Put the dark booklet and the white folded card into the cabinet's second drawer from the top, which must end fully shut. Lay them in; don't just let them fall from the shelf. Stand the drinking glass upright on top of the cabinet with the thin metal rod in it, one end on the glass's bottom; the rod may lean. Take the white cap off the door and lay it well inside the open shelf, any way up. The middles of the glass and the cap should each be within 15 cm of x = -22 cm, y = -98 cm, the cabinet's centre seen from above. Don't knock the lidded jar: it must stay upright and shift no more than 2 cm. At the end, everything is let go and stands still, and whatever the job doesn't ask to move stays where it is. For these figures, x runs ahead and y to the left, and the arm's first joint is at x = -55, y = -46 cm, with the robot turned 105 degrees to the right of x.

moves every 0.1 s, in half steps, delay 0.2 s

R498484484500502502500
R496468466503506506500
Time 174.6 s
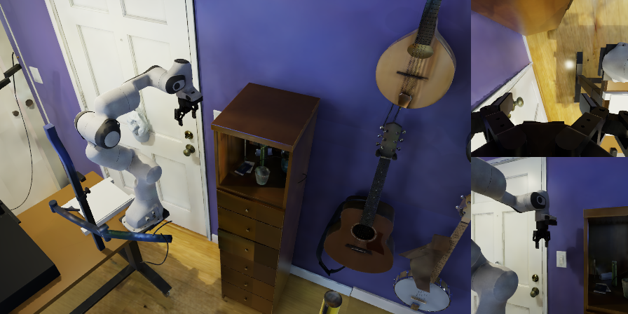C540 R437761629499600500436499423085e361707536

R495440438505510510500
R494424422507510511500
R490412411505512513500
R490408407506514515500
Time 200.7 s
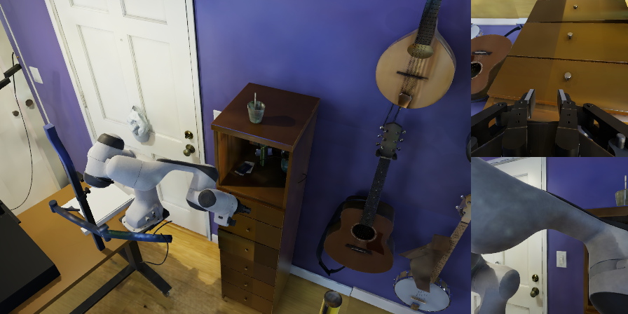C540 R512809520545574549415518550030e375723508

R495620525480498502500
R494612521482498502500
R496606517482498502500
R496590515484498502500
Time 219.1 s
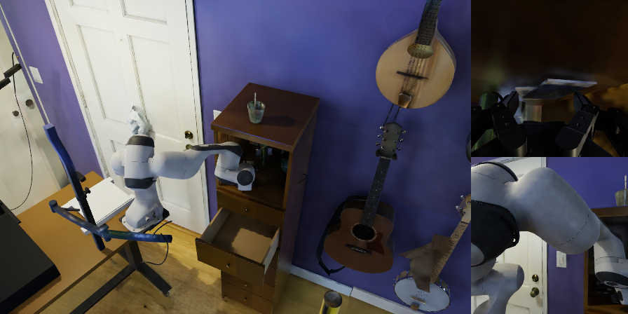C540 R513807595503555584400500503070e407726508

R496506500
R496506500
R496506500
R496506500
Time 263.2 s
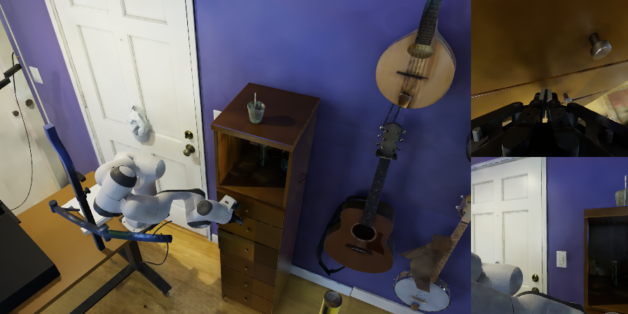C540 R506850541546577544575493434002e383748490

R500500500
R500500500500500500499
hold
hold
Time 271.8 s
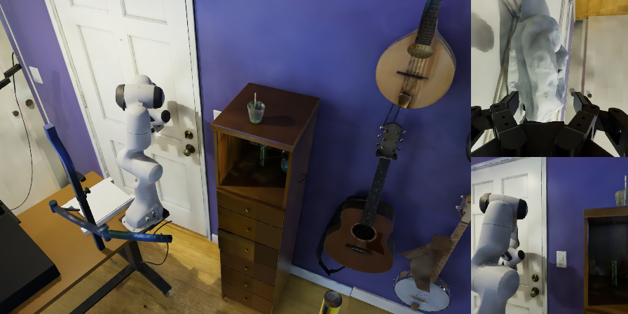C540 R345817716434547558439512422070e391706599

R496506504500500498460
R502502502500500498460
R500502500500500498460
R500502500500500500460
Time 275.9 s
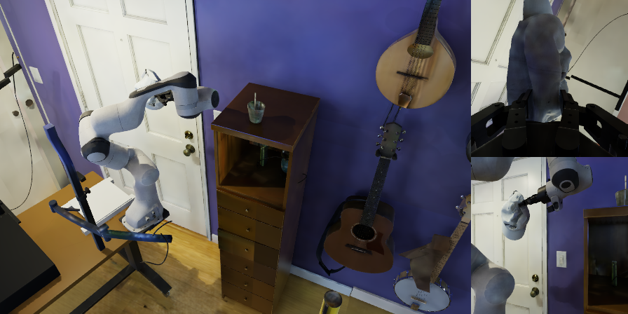C540 R413700601419519556454539420035e360710531

R546472386499518506490
R542476389499516506490
R546476386499518506490e536500480
R553476382499518508490e546502475
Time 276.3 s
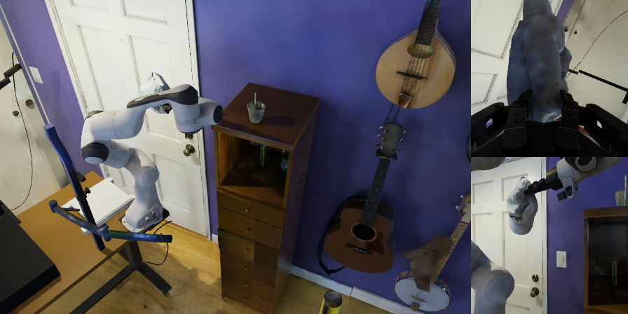C540 R424693575427514567441538428035e365710528

R555482379497522510490
R556488383495524513490
R557496395494526515490
R557502399492526517490
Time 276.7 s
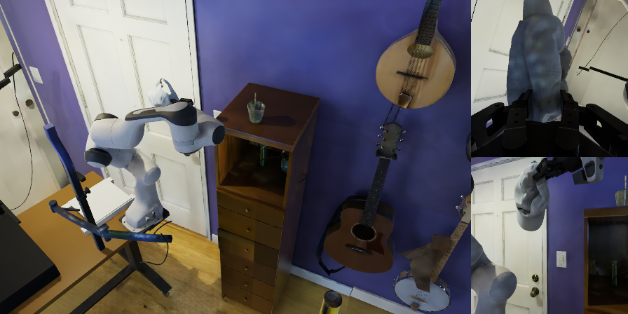C540 R434690553437511577429533438035e371711524

R566514400490530519490
R573520395486536524490
R579534395485542528490
R579540399483542528490e530542446
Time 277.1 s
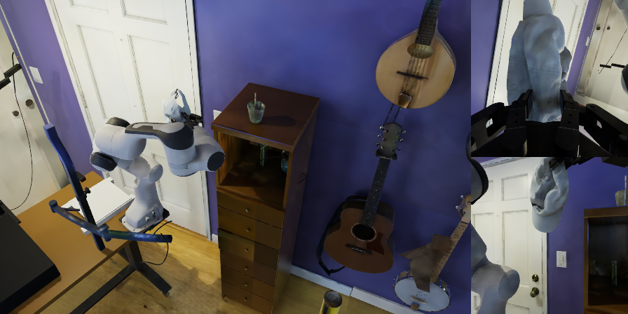C540 R447691533455508589413519454035e380713519

R579546409483542530490e525538455
R575546417483540530490
R571550432483538530490
R570552442483536530490
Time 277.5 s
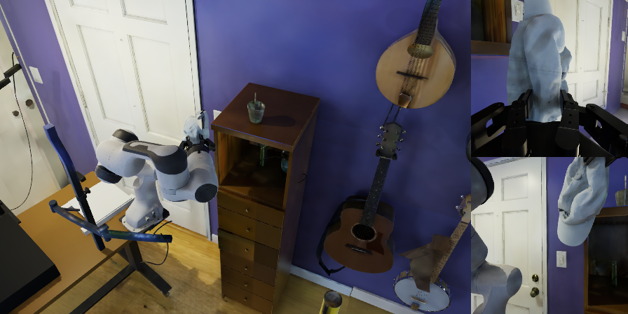C540 R466702510486513598401492487035e387720510

R577566449486536538490
R581578453487536546490
R586590473491532549490
R585592487493530551490e520506496
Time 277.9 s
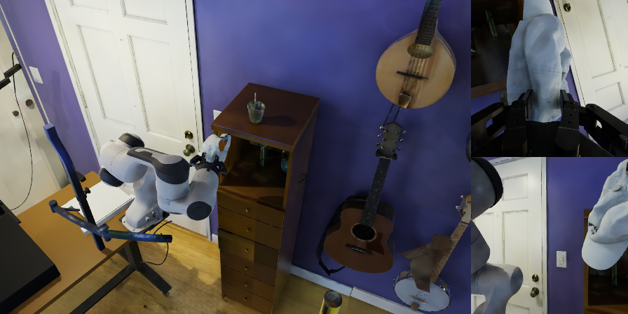C540 R479713500505521598406468512035e391722508

R579600509498524555490e516504498
R575604520502522556490
R572606532506518556490
R574608534506518556490
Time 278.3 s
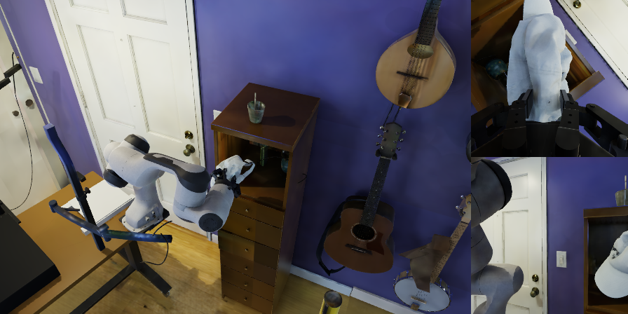C540 R497734499514529595430436530035e396723508

R566602537508516553490
R566598533508516551490
R555586528507514546490
R551576525506512540490e530534483
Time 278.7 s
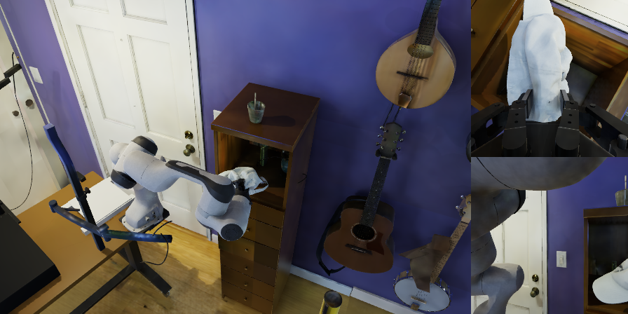C540 R513758508514530595470410532035e404726507

R538558518503508532490e522530483
R532550513505508526490
R523532508502506518490
R519522506502504514490
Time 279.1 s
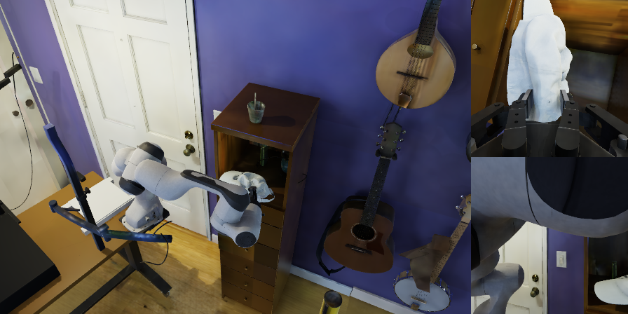C540 R521771512513529595493405530035e410731505

R508508503501502508490
R502502498
R497498494
R498498496
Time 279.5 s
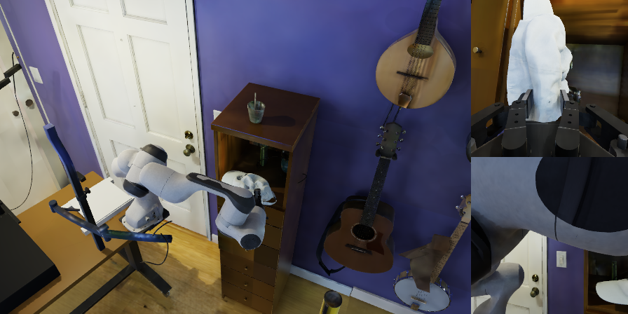C540 R525775514513530595502404530035e412733504

hold
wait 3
R504508518502498500490
R510520537504496502490
R521532560506494501490
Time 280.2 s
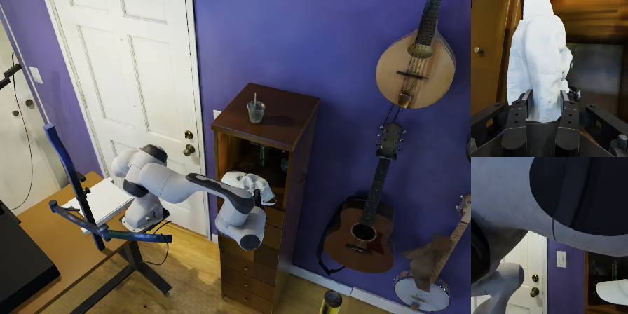C540 R524775514513529595502404530035e412733504

R529534565506496499490
R533526565
R535522563
R537518562
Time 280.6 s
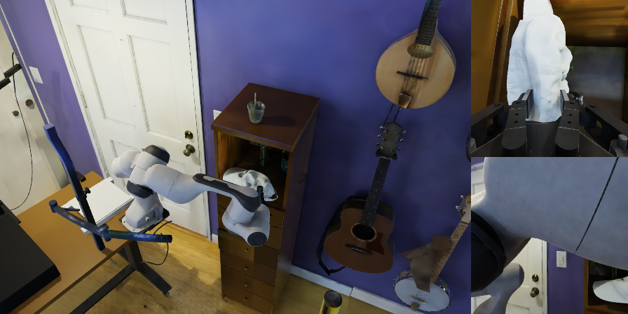C540 R529782527509526596501403526035e416734505

R537522560e518512502
R534524551e518518498
R531526541
R523528526
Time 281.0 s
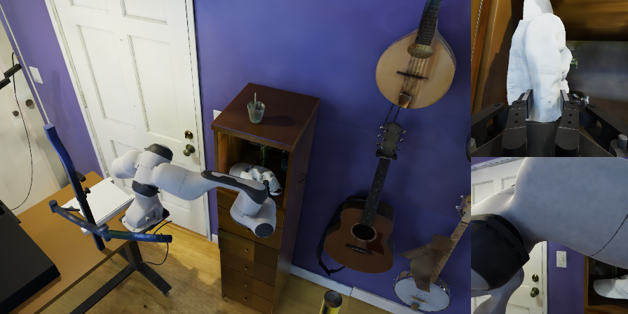C540 R535785538509526596501404526035e419735507

R518526518
R509526507
R504526502
R502518502
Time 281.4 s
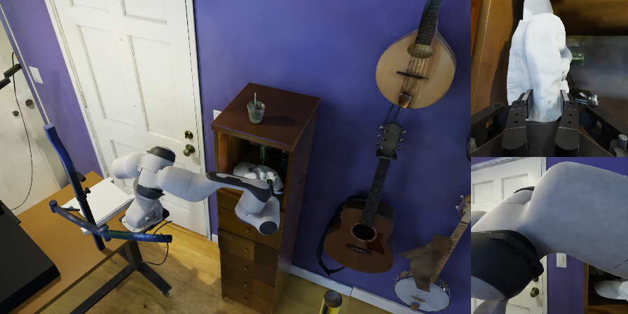C540 R540790544509526596501403526035e422738506

R502508502
R502500502500500500528
R502500500500500500528
R502500500500500500528
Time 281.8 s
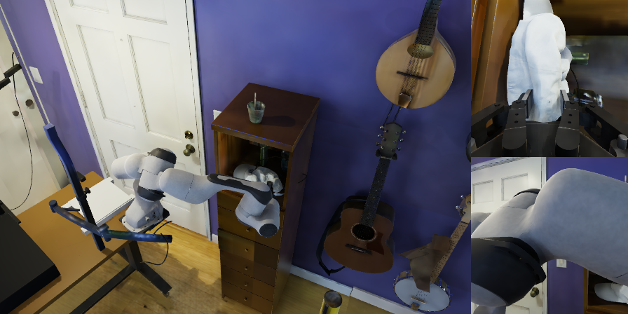C540 R540793544509526596501403526035e423739506

R502502500500500500520
R502502500500500500511
hold
hold
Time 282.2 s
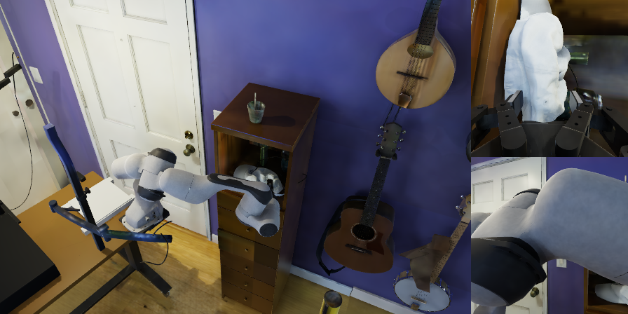C540 R540793544509526596501403526061e423739506

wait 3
R498494478
R495488458
R492480426
R491478415
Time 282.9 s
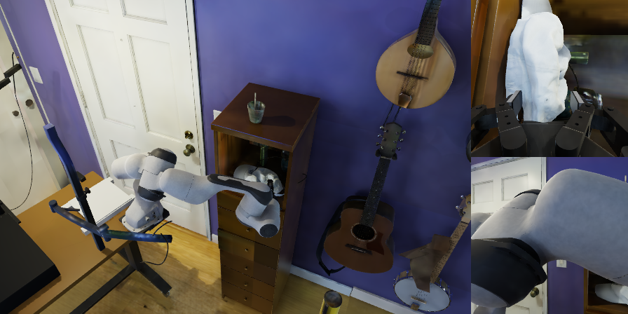C540 R540792540509526596501403526062e423740505

R493480420
R495482434
R497488458
R499490468
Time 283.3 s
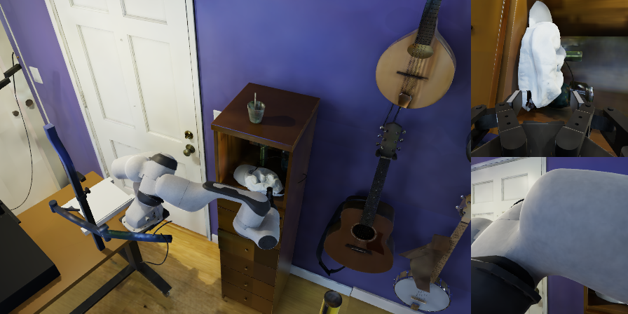C540 R538788525510526596501403526062e423744503

R498496484
R499498494
hold
hold
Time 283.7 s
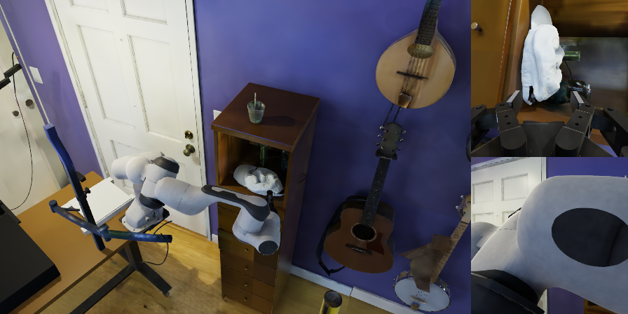C540 R538786520509526596501403526062e424747502

hold
hold
hold
hold
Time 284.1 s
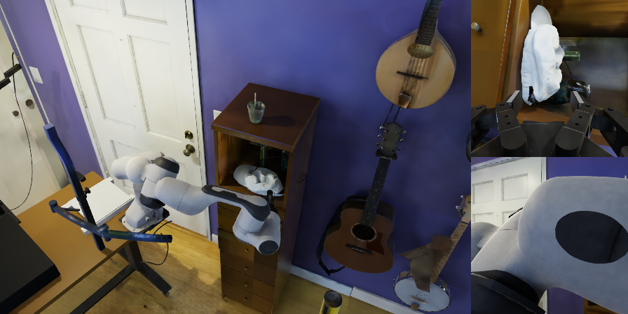C540 R538786520509526596501403526062e425747502

hold
hold
hold
hold
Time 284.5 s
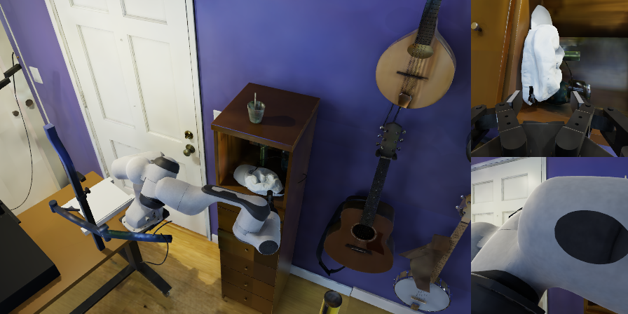C540 R538786520509526596501403526062e425747502

hold
hold
hold
hold
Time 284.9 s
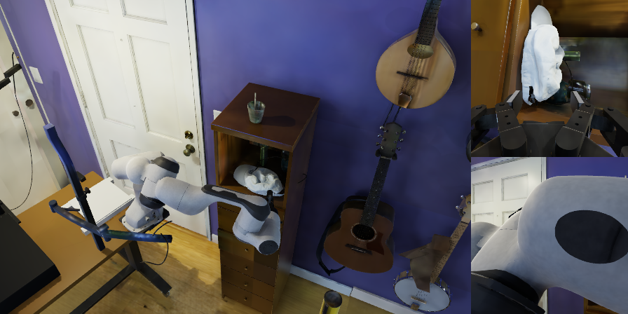C540 R538786520509526596501403526062e424747502

hold
hold
hold
hold
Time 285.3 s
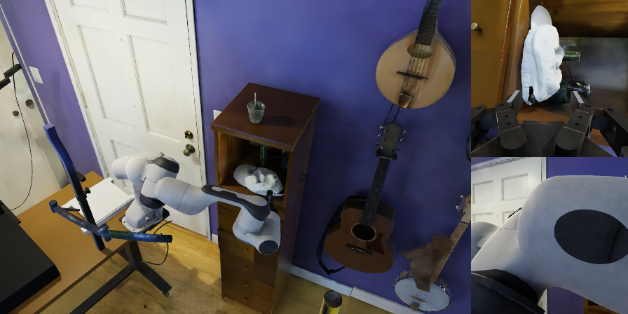C540 R538786520509526596501403526062e424747502

done
